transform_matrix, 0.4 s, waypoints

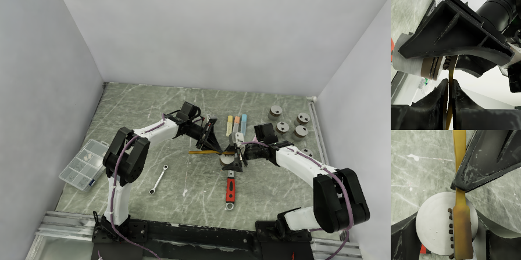R 244 -91 109, -1 93 -36, 100 2 1, 56. L 266 -68 157, -38 -90 -23, 17 -31 94, 6. Camera -109 26 901, 53 0 -85, -1 -100 0
right matrix: -0.017 1.000 -0.015 0.244 0.356 0.020 0.934 -0.091 0.934 0.011 -0.356 0.109; gripper: 0.056
left matrix: 0.910 0.175 -0.376 0.266 -0.312 -0.308 -0.899 -0.068 -0.273 0.935 -0.226 0.157; gripper: 0.006

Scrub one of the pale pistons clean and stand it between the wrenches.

right matrix: -0.012 1.000 -0.008 0.245 0.358 0.012 0.934 -0.091 0.934 0.008 -0.358 0.109; gripper: 0.014
left matrix: 0.943 0.161 -0.293 0.278 -0.223 -0.348 -0.911 -0.080 -0.248 0.924 -0.292 0.145; gripper: 0.000
